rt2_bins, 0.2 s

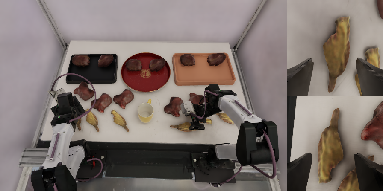R 175 -195 73, -10 69 -72, 99 15 1, 69. L 203 395 72, 54 44 -72, 62 -78 -1, 69. Camera -179 12 939, 50 2 -87, 3 -100 -1

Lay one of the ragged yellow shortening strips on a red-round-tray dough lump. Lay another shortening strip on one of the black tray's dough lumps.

0 128 128 128 128 128 128 55 128 128 128 128 128 128 54
